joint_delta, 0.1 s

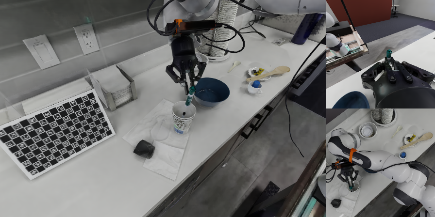R joints 12 44 -1 -61 40 62 49, 516 289 227, -74 42 -53, 50 87 -2, 17. Camera 268 600 567, 52 -42 -74, -63 -78 0

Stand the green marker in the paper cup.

R506510496459488546458483
